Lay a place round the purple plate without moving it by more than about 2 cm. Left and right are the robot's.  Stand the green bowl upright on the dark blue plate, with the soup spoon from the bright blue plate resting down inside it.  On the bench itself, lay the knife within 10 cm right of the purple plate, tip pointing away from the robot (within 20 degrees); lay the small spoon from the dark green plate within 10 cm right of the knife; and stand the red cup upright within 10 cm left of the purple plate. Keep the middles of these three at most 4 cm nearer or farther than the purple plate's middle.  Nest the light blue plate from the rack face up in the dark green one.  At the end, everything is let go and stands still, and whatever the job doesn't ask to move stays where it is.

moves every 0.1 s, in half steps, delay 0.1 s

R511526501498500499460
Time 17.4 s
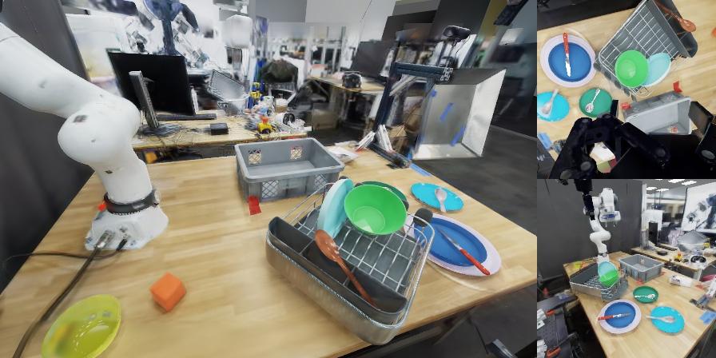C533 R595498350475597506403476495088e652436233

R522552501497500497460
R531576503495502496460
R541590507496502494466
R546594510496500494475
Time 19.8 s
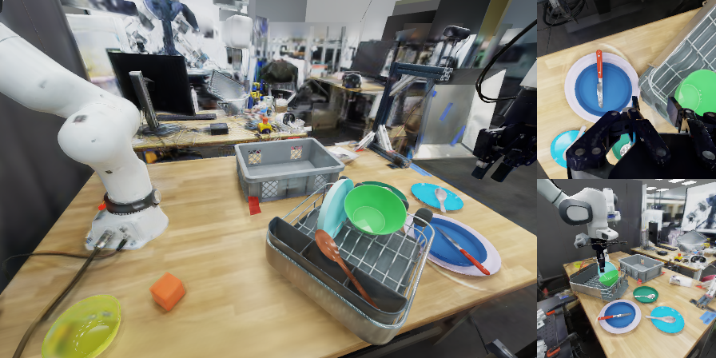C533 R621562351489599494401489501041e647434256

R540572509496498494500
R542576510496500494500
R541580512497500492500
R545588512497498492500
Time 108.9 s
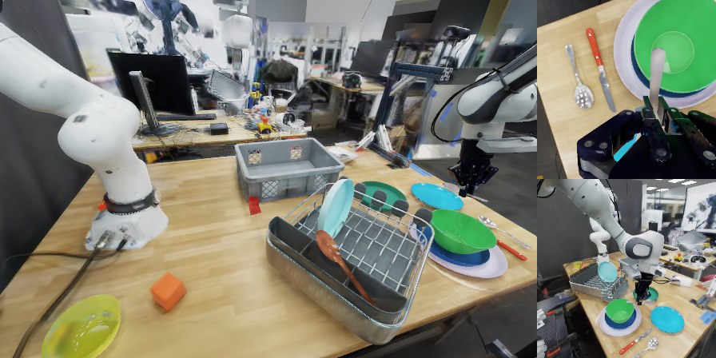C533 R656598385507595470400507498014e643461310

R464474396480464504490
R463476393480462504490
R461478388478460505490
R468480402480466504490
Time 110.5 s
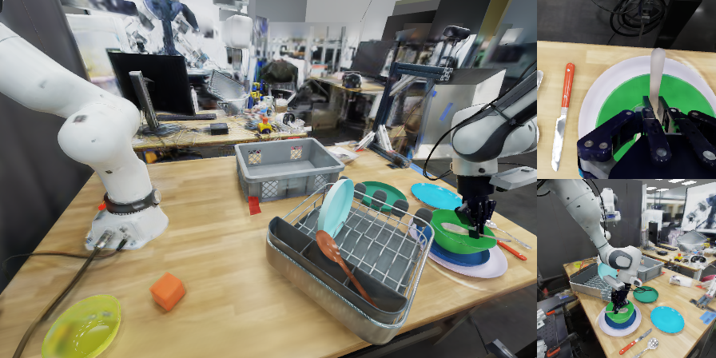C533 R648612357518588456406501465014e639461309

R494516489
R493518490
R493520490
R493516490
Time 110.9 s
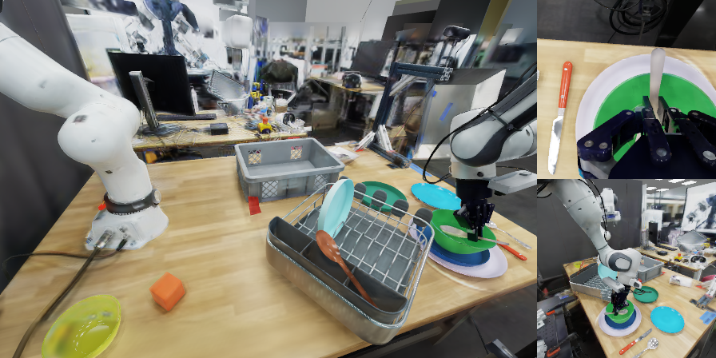C533 R648614356518588456406501465014e639462311

R495512491
R494506493
R494502495
R494500495
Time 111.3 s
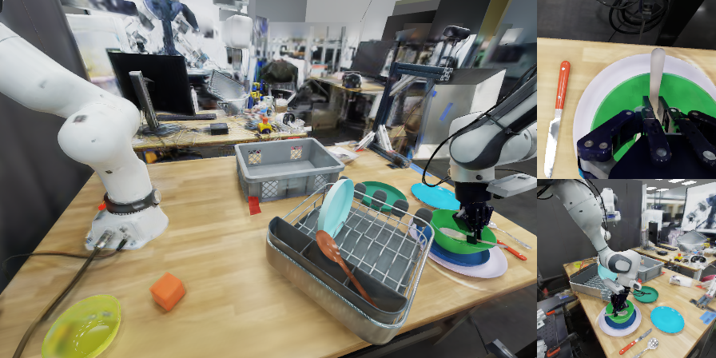C533 R648616356518588456406501465014e638463311

R494500495
R494500495
R496500494
R499498493
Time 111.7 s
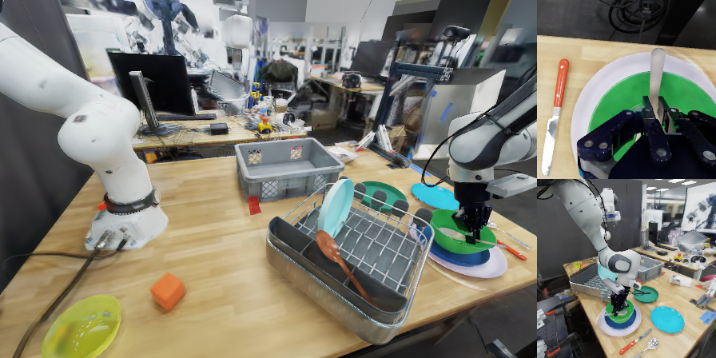C533 R647616356518588456407501463014e638463311

R501498494
R500498496
R501496498
R501496498
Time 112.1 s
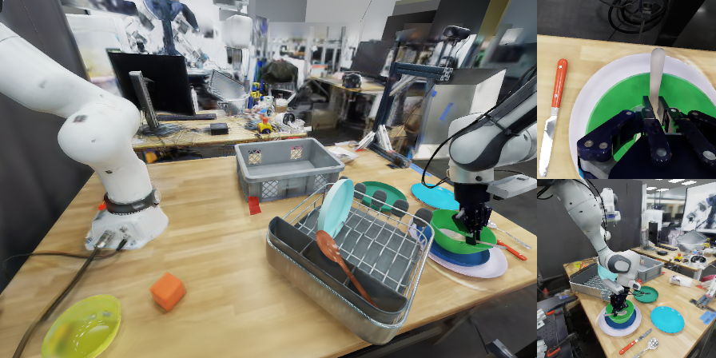C533 R647616355518588456407500463014e638463311

R500496500
R500496500
R500496500
R500496500
R501496498
R501496498
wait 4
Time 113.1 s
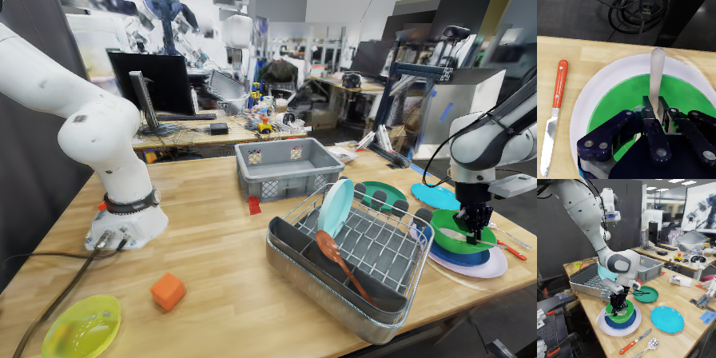C533 R647615355518588456407500463013e638462311

hold
R500502500500500500520
R500502500500500500520
R499500502500500500520
R499500502500500500512
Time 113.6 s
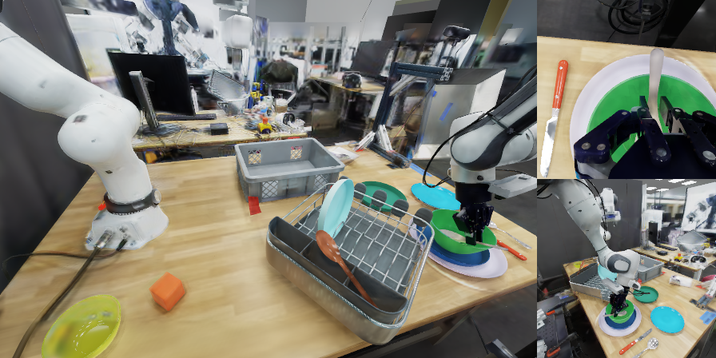C533 R648615355518588456407500463030e638462311

R499500502
R499500502
R499502502
R499502502
R499500502
R499500502
R499500502
R499500502
R494476513
R488452525
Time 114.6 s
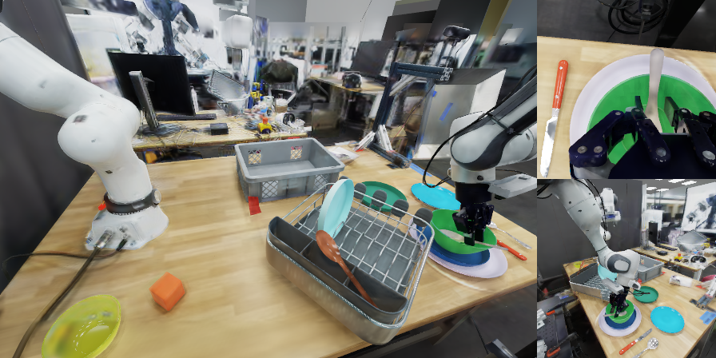C533 R647615355518588457407500463034e639462310

R471412531
R454382529498502499500
R436392500501504498500
R426416470505506498500
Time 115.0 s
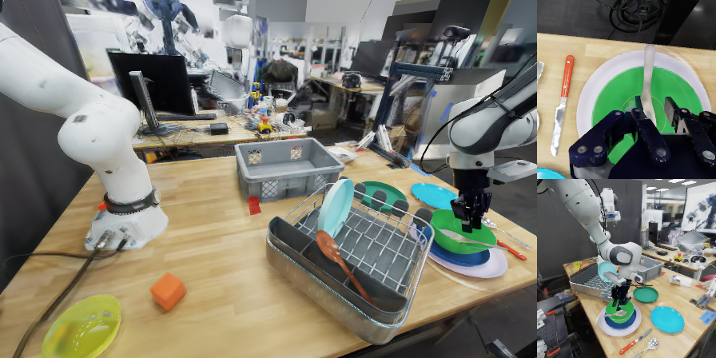C533 R643603361517589458407500463034e638457306

R420444444505508498500
R437468436503508497500
R439476431503510497500
R437480432505510498500
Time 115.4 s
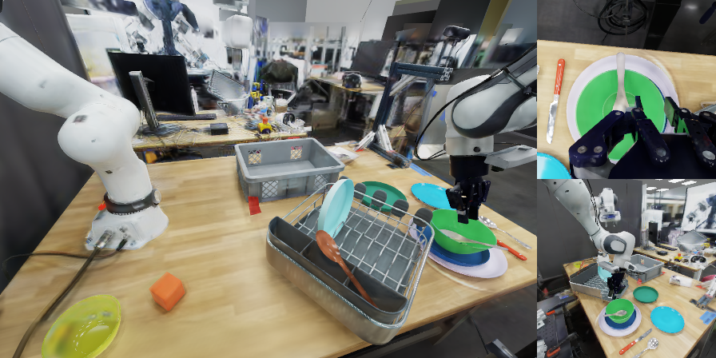C533 R633596355518590460407502464034e637451298

R429480428509510500500
R440482440507510499500
R439480437509510500500
R437478436509510500500
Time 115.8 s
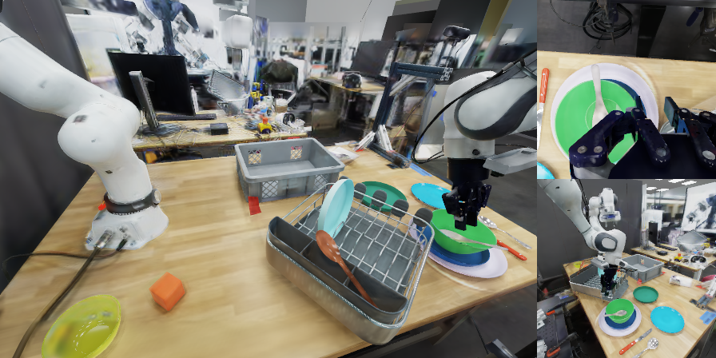C533 R624594347517591462406504466034e636447292

R430476431509510500500
R441480440507510499500
R439478437509510500500
R437478436509510500500
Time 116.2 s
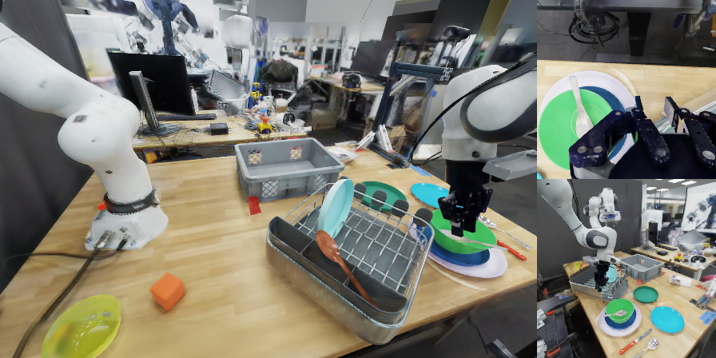C533 R615591339517592465405505468034e635444285

R430478431509510500500
R441480440509510500500
R441480436509510500500
R443480432509510500500
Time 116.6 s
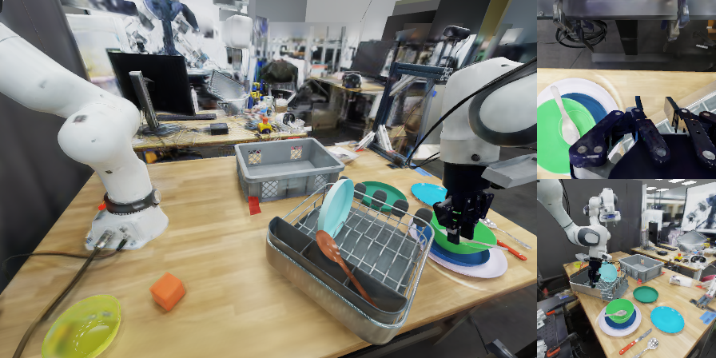C533 R605588331517593469405507470034e635441278

R437480425509510500500
R448484437506510501500
R447484432508510501500
R449484428508510501500
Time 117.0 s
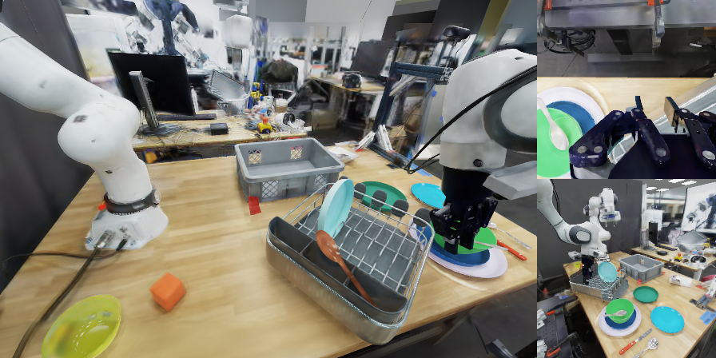C533 R597586323516594471404508472034e635439272

R445484418509510500500
R455486429509510500500
R458486424509510500500
R460486420509510500500
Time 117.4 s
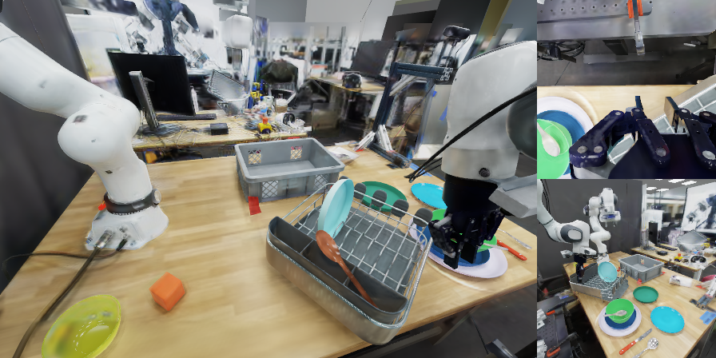C533 R590584313516595475404510475034e635437266

R457488410511512501500
R464490424508510501500
R471490419508510501500
R475490416508510501500
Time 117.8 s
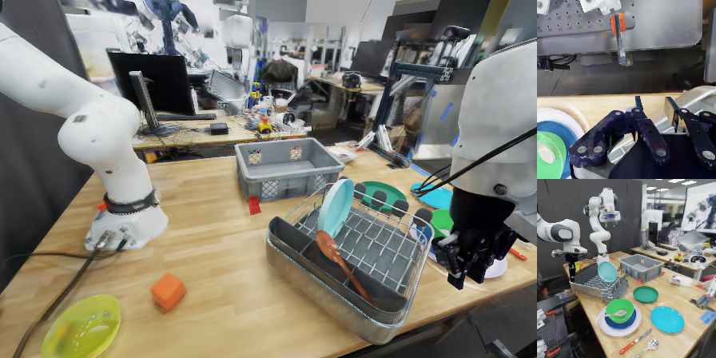C533 R584583302516596479403511478034e637436259

R472492406511512501500
R477492419509510500500
R482494415509510500500
R485496412508510501500
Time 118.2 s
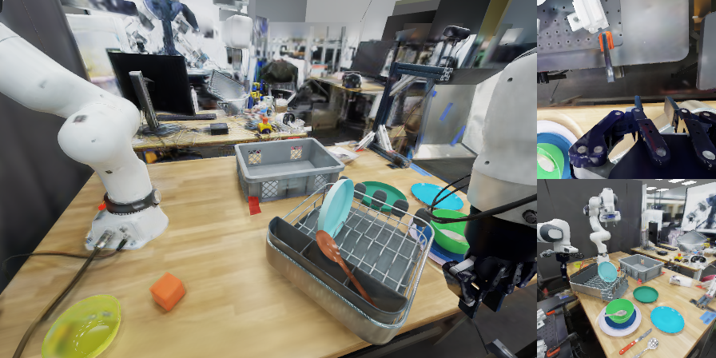C533 R581582291516597482403513481034e639435252

R485498403510510502500
R489498418508510501500
R494498416508510501500
R498498413508510501500
